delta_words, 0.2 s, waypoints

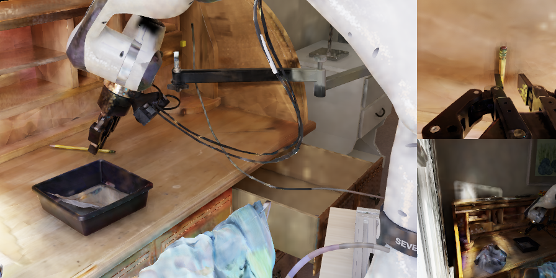R -267 516 1124, -43 90 11, -25 0 -97, 26. Camera 715, 0 40 91, 100 0 0

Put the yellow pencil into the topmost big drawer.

R left 10 down 9 away 10 tipaway 1 cw 1 tipleft 2 open 1
